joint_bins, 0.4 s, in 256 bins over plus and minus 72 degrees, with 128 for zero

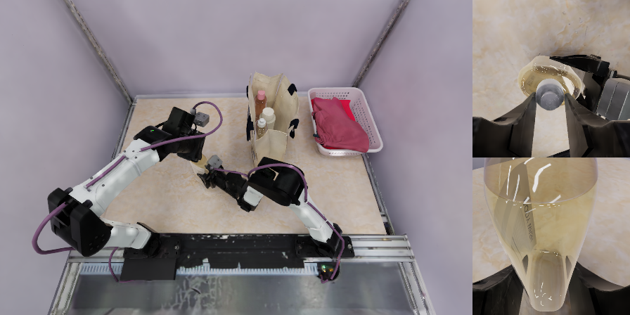R joints 58 133 51 81 6 -1, 296 142 49, 61 79 -3, 79 -61 -1, 46. L joints -29 81 70 -46 -4 -4, 296 147 180, 50 -22 -84, -42 -91 -1, 30. Camera -111 -22 854, 50 3 -86, 0 -100 -3

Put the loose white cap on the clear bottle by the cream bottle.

128 128 128 128 128 128 3 128 128 129 126 128 128 156
